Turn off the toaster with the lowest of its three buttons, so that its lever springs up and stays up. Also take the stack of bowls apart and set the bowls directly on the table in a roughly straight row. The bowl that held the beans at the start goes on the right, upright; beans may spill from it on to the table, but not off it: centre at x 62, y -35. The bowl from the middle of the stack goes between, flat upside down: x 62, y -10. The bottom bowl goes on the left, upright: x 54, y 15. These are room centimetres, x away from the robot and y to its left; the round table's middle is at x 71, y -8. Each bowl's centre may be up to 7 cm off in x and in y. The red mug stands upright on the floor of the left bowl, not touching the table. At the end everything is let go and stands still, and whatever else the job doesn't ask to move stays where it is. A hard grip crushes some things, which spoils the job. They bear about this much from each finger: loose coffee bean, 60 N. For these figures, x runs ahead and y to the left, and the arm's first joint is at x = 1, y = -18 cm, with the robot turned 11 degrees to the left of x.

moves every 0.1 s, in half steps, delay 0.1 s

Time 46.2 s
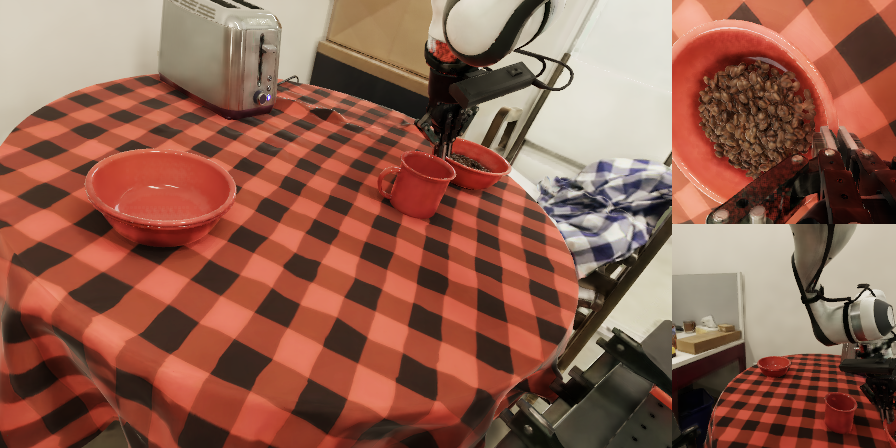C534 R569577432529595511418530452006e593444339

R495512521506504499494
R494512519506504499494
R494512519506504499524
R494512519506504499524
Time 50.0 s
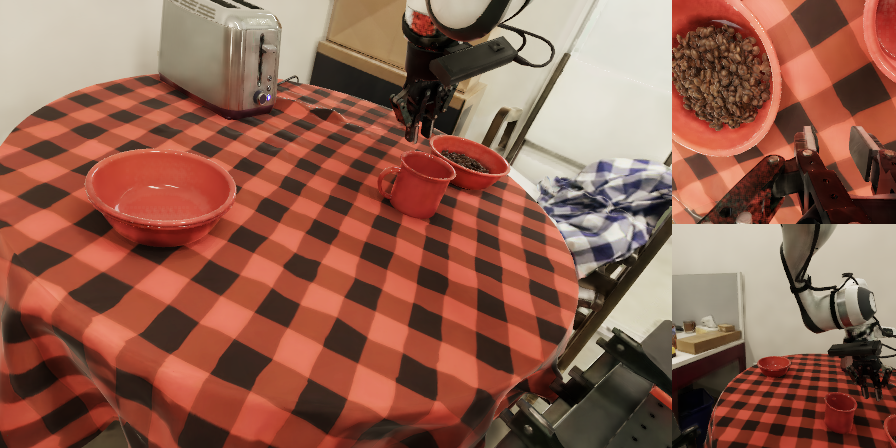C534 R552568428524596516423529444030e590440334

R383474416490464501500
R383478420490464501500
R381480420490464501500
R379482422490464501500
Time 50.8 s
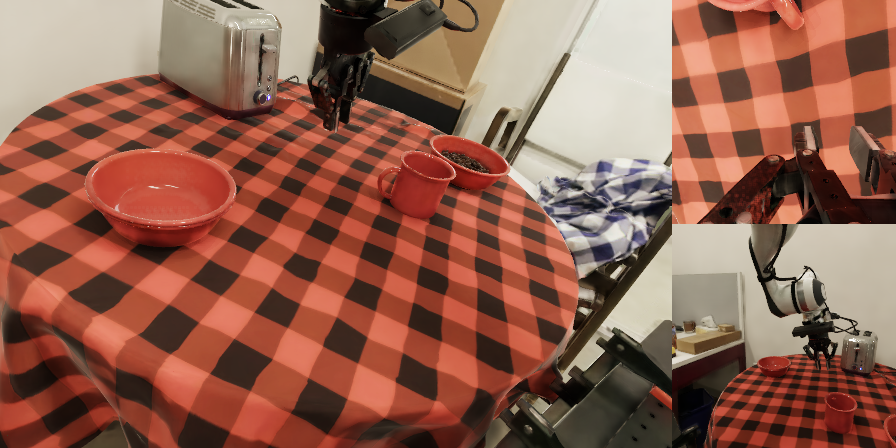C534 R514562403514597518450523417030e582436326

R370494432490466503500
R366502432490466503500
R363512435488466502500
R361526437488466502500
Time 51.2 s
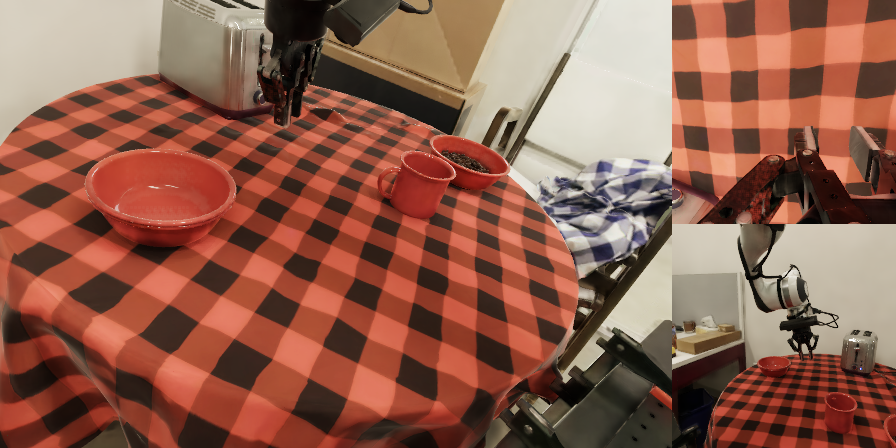C534 R495560391508598519466521408030e578437324

R359536439488466502500
R377546451488470503500
R397554463490474501500
R427558481492480501500
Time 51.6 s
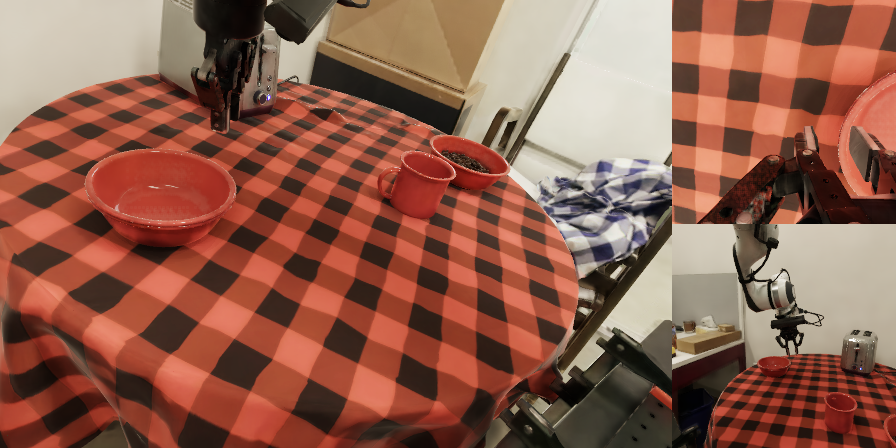C534 R477562380503599517482517403030e571442324

R449558496492486501500
R467544506494490501500
R475530511496494501500
R479520511
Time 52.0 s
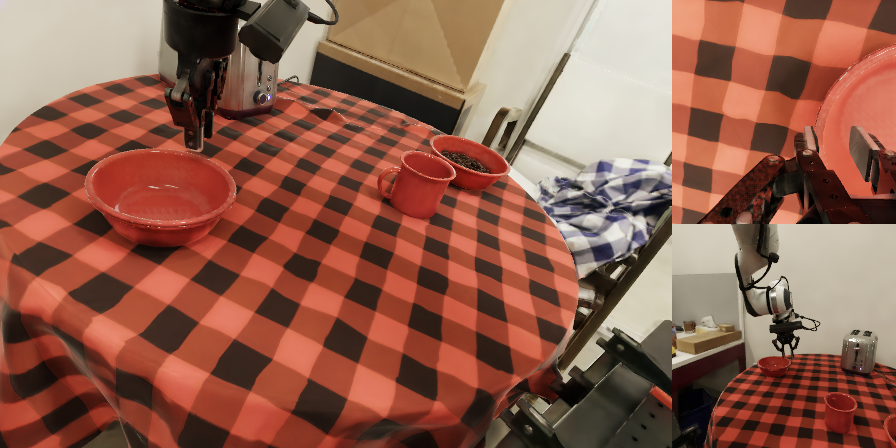C534 R472568377502599514489514402030e567447326

R481514510
R483514508
R483514508
R485514506
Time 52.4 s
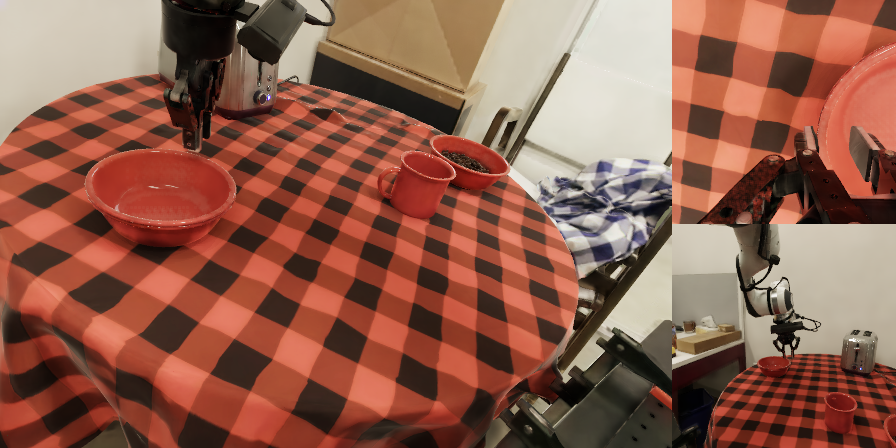C534 R471568378501599514490514401030e567448327

R488512503
R494508501
hold
R504498501
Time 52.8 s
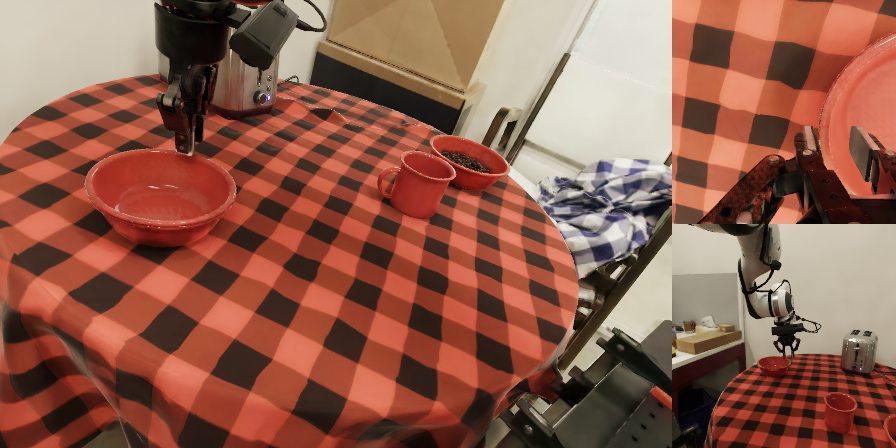C534 R469570378500599513491513401030e566450328

R506496501
R506496499
R506496497
R506496497
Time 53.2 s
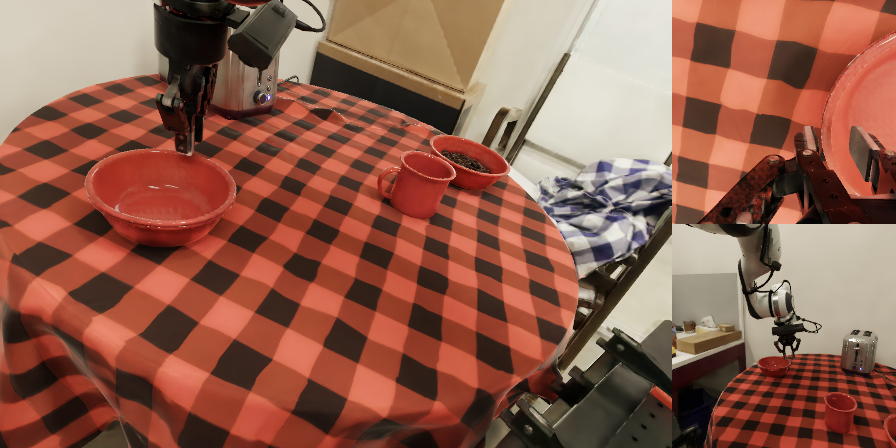C534 R469570379501599513490513401030e565451327

R506496497
R504496499
R504494499
R504494499
R504496498
R504498498
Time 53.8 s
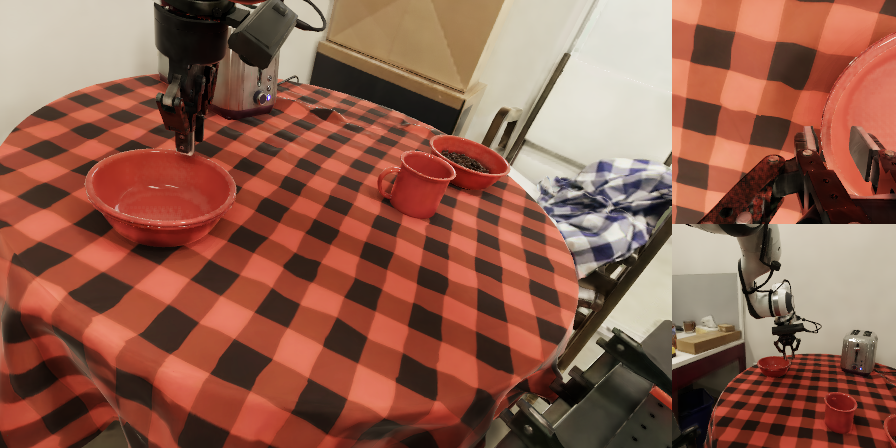C534 R469570379501599513490513401030e565450327

R504500498
R504500498
R504502498
R504500498
R504516498
R504530498
R500538500
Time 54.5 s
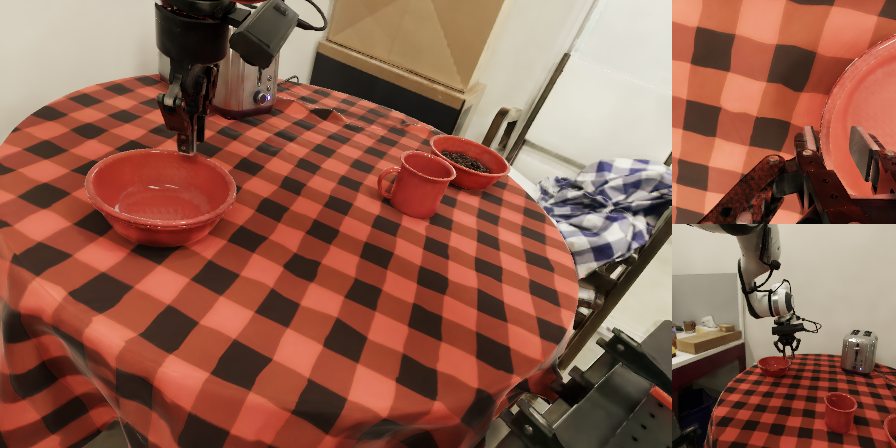C534 R470571379502599513490513401030e565450327

R494544501
R488536503
R484530504
R482522504
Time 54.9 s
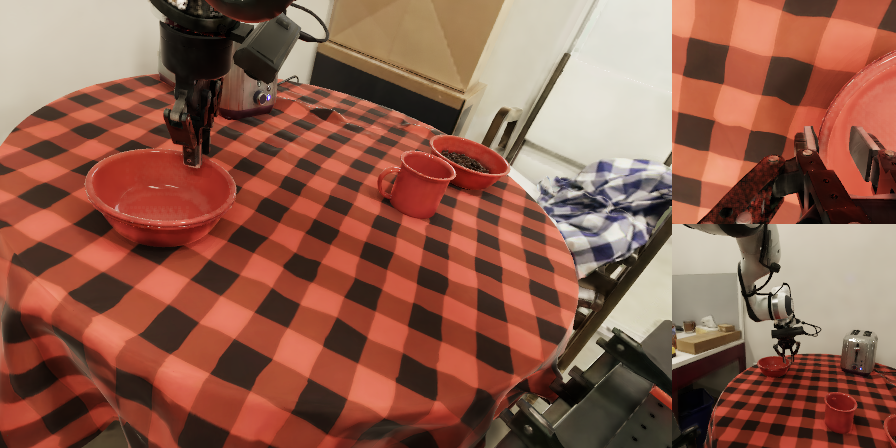C534 R472574378503599512491513401030e564451327

R483516506
R483514506503502506470
R483514506503502506470
R485514506502502504472
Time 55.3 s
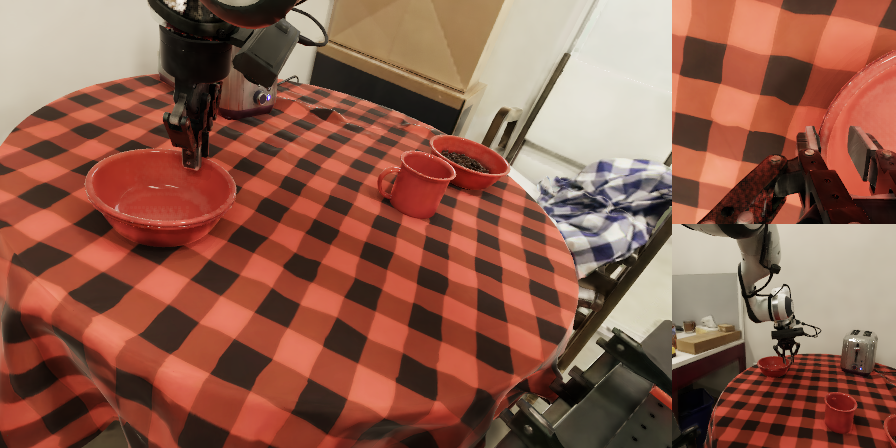C534 R471575378502599512491513401023e564451327

R489510505502502502482
R490508503502502502490
R492508503502502500490
R492508503502502500490
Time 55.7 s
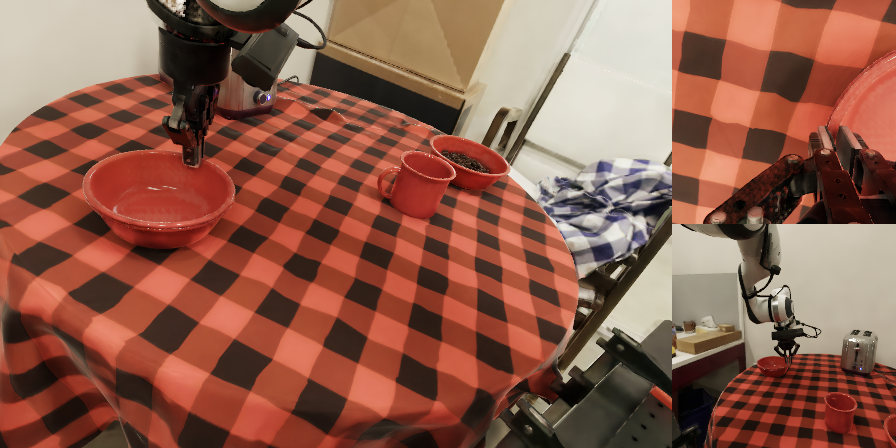C534 R471575378501599513491513401011e564452328

R494508503
R496508502
R500508500
R502508500
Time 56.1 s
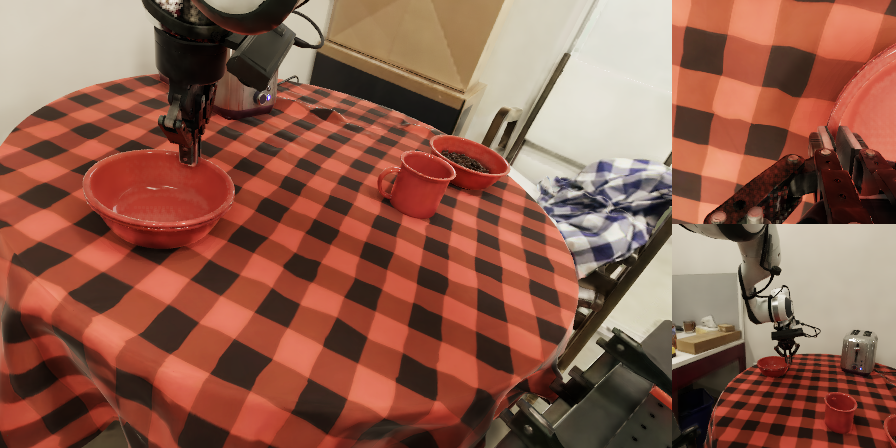C534 R469575379501599514490514401011e564452328

R502508500
R502508500
R502508500
R502508500
R502502500
R502496500
R502490500
R502484500
R502446500502500500490
R504410499506500499490
R506374499508500499490
R512350497510500497490
